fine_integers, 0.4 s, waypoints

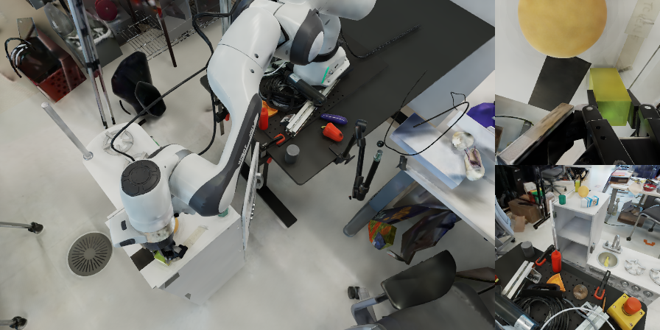R 794 294 705, 18 10 -98, -49 87 -1, 30. Camera 715 552 1535, -27 -36 -89, -80 60 0
79447,29442,70467,-7491,28385,714,3031

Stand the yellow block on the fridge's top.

79257,29444,70266,-7483,28435,703,5988
